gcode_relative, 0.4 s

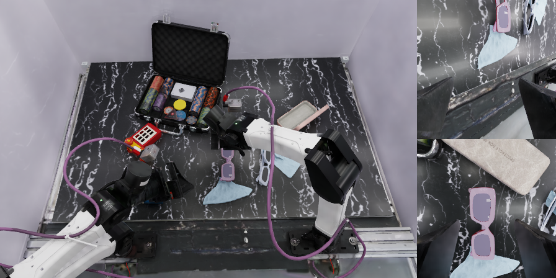R 312 -37 88, 56 -3 -83, -3 -100 2, 75. L 145 127 125, 56 -57 -60, -12 -77 63, 86. Camera -180 29 965, 50 1 -86, -2 -100 -2

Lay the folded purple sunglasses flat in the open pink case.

T1 G91 G1 X-0.3 Y0.5 Z-0.3 A0.0 B0.0 C0.0 S74.1
T2 G91 G1 X-0.3 Y0.4 Z-0.5 A-0.5 B-0.4 C-0.1 S86.9
